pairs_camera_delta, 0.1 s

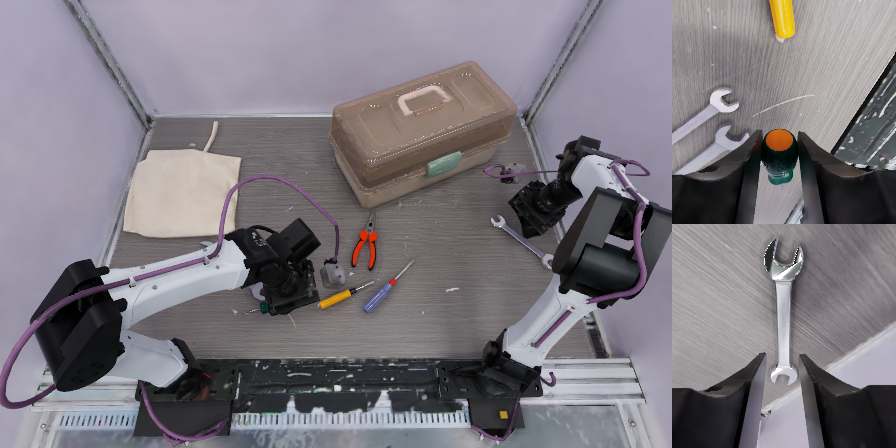R 457 9 909, -14 32 94, 74 -59 32, 32. L -106 166 825, 25 45 86, 23 83 -51, 34. Camera 864, -1 -49 -87

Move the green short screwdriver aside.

R: grip=+1 | L: position x=+3 y=+8 z=+19 rotation rx=+2.6 ry=+0.5 rz=-1.3 grip=-34
